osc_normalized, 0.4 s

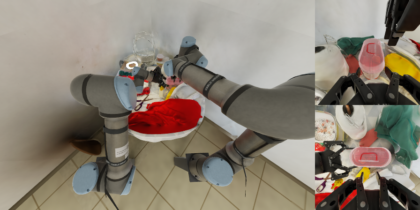R 612 -200 148, 0 0 -100, 0 -100 0, 44. L 661 -137 70, 7 -86 -51, -100 -9 2, 82. Camera 78 -5 762, 46 -4 -89, -3 -100 3

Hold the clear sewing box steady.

[0.000, 0.000, 0.000, 0.000, 0.000, 0.000, 0.00, 0.000, -0.026, -0.027, 0.000, 0.000, 0.000, -0.87]
